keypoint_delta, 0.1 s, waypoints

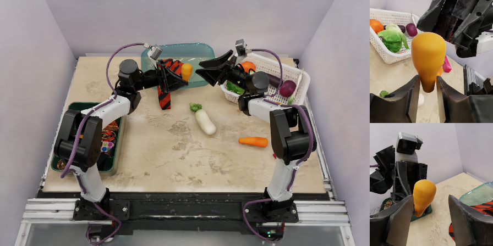R 62 662 586, -88 -33 35, 24 33 91, 53. L -1 708 561, 96 -3 29, 23 -53 -81, 24. Camera 977, 0 88 48, 100 0 0

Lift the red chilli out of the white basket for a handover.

R536496487495511504505512510 L460497486494518525497498501
